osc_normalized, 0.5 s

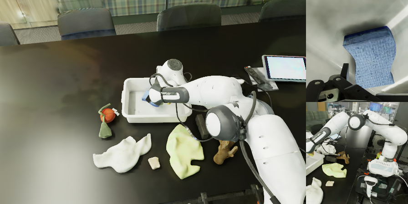R 782 275 46, 25 24 -94, -67 74 1, 88. Camera -43 373 1073, 61 -7 -79, -11 -99 0

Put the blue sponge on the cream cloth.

[0.012, 0.020, -0.092, 0.000, 0.000, 0.000, -1.00]
